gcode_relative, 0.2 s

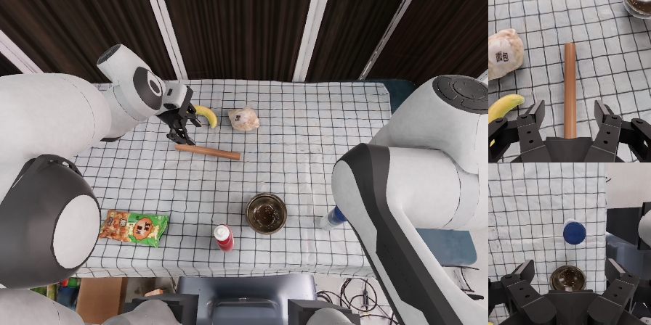R 328 -251 298, -3 1 -100, -100 3 3, 85. L 557 168 137, -7 -42 -91, -99 16 1, 60. Camera 140 -20 865, 40 3 -92, 4 -100 -2

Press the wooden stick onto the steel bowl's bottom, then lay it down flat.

T2 G91 G1 X-0.1 Y-0.5 Z0.1 A0.0 B0.0 C0.0 S59.7
